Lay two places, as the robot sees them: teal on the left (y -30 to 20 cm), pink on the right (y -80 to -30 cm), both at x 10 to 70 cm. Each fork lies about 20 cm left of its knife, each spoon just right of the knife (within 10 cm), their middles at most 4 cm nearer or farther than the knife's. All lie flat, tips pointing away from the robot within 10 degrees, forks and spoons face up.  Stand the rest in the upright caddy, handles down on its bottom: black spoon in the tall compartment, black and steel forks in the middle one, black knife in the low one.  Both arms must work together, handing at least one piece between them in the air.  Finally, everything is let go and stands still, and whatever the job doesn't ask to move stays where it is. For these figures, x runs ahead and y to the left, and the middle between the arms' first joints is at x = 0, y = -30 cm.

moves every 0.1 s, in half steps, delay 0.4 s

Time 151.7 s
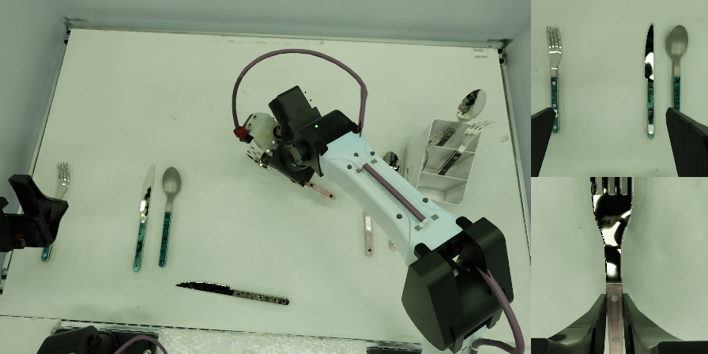C573 R512677301474596513554503584012 L412622277505567574600499494089

R487470503514564507490
R489472502512564505490
R490474501512564505490
R490476501514564504490
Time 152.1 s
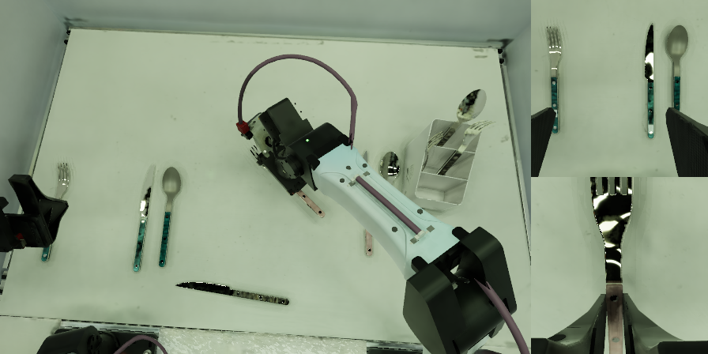C573 R510677298480596519575502566012 L412622277505567574600499494089

R493478498513564502490
R494480500513564502490
R498480501513564502490
R500486497510562502490
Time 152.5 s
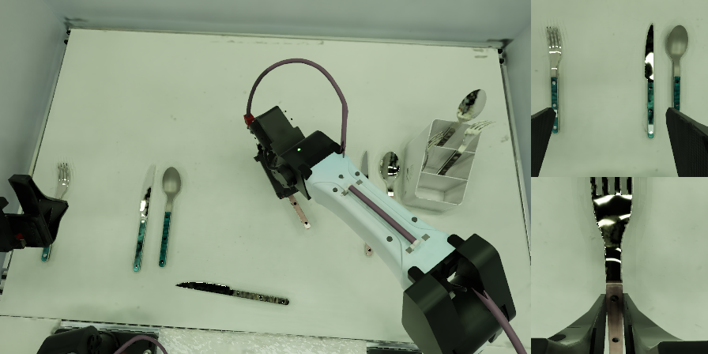C573 R508677295487596525590501543012 L412622277505567574600499494089

R502494493508560501490
R503508492507544499490
R505518493506528498490
R509526495505516496490
